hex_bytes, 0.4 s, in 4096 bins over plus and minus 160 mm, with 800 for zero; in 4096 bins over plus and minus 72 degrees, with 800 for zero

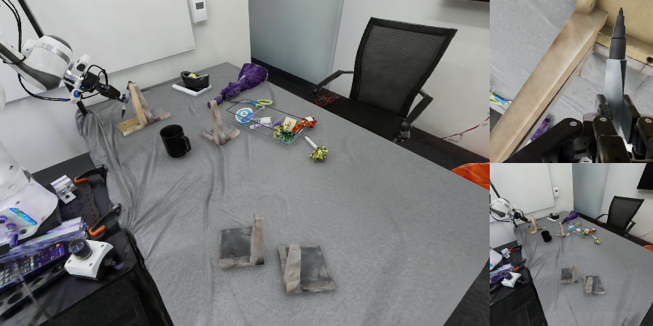R -552 497 978, 65 73 21, -66 41 63, 14. Camera 611, -4 68 74, 100 6 0

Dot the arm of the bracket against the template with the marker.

B0564F85C6F48E84C6FFD
